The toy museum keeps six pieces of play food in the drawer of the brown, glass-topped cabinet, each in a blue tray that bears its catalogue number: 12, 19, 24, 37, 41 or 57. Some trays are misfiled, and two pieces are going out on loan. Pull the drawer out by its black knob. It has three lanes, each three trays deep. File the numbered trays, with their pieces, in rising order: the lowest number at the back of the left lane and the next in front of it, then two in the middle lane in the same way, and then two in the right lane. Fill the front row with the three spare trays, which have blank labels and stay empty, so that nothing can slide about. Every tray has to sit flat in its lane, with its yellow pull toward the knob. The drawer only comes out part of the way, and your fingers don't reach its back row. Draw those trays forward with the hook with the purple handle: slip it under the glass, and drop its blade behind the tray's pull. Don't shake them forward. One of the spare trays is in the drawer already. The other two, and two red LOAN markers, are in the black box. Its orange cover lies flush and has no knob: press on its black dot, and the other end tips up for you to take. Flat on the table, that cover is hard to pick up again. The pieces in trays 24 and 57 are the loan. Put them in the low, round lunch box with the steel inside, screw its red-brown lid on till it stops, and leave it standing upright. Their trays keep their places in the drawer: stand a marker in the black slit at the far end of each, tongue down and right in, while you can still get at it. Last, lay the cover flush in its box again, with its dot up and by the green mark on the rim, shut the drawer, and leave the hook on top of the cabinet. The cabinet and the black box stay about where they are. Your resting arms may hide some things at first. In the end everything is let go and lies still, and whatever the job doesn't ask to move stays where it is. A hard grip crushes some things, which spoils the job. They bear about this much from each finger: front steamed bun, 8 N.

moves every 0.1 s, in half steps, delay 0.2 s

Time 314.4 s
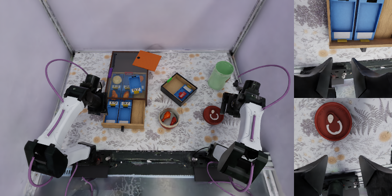C560 R599708349506593538598502480064 L441703348511594532599488500039

R489548533466468498500 L428470495536494518500
R493532522476476497500 L446486499524496515500
R494524517480478494500 L453492503520498513500
R495518516483480494500 L460496508519500512500
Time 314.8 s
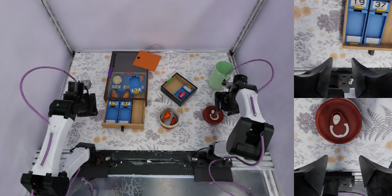C560 R596718354499598519600502494064 L431694346504585553600492505039

R494520517482480495500 L461496509517500511500
R494522513481482497500 L468492513518502509500
R497514505485486498500 L479492518517504506500
R498508503488488497500 L484496521516506505500
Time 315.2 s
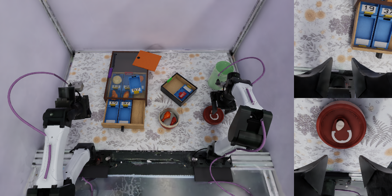C560 R595722357498599510600502503064 L424691344497580560600497509039

R496506502488488497500 L491498522514506504500
R496508502486488496500 L490498524514506504500
R494512501485486498500 L490494524515506502500
R496512500485486498500 L488494526515504502500
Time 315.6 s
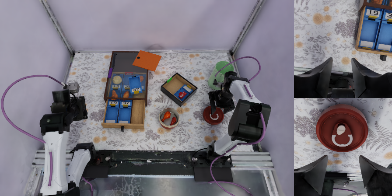C560 R594725358498600506600502506064 L421689343494576565599499511039

R496508500485488498500 L491496525513506501500
R497502498488490497500 L496498526512508500500
R498498496490492496500 L500502526509508501500
R499496490492494497500 L502504527509508501500
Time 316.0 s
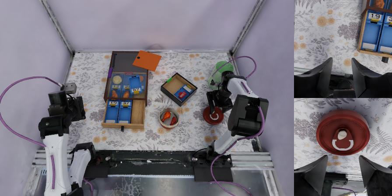C560 R594727360498600502599502510064 L419688342492573568599500512039

R499496490492494497500 L505504527507508500500
R499496490492494497500 L503504525507506500500
R499496490492494497500 L503504525507506500500
R499496490494496498500 L502502523507506500500
